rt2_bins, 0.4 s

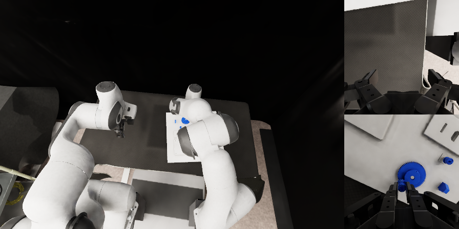R 607 -90 65, 9 3 -100, -60 80 -3, 14. L 327 250 316, -2 -1 -100, -100 0 2, 85. Camera -81 -23 1156, 53 4 -85, 10 -100 2

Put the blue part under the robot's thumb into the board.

0 128 128 128 128 128 128 255 128 128 128 128 128 128 0
